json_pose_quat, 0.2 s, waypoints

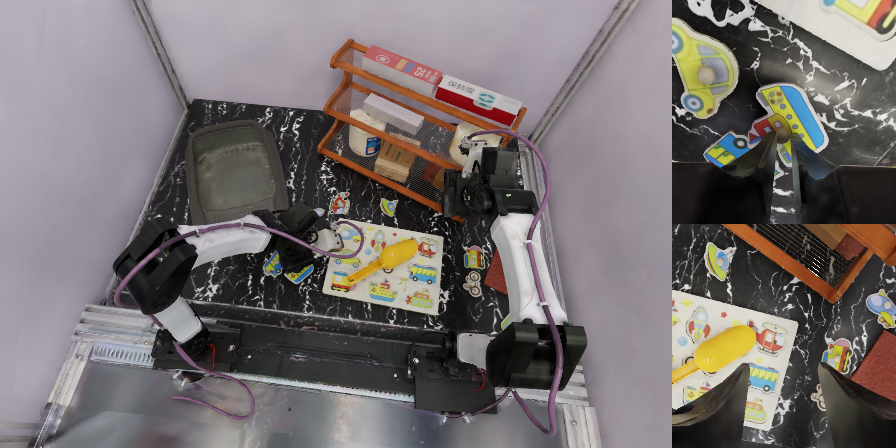R 320 -289 213, 63 11 -77, 15 -99 -2, 53. L 216 82 35, 11 -32 -94, -94 -33 0, 13. Camera -165 -34 975, 48 3 -88, 6 -100 1
{"right": {"position": [0.320, -0.289, 0.213], "rotation": [0.033, -0.937, -0.068, -0.341], "gripper": 0.053}, "left": {"position": [0.216, 0.082, 0.035], "rotation": [0.101, 0.804, -0.570, 0.139], "gripper": 0.013}}

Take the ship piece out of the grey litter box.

{"right": {"rotation": [0.034, -0.937, -0.067, -0.341], "gripper": 0.052}, "left": {"position": [0.217, 0.073, 0.030], "rotation": [0.116, 0.791, -0.582, 0.151], "gripper": 0.000}}
